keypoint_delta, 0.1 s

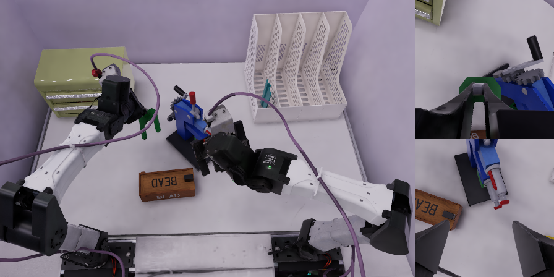R 40 724 391, -33 55 77, 89 -8 44, 86. L -191 754 548, 4 61 79, 86 -42 28, 12. Camera 952, 2 86 51, 100 -2 0

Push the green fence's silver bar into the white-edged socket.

R509492512453472456421455514 L515454472542534455569532456
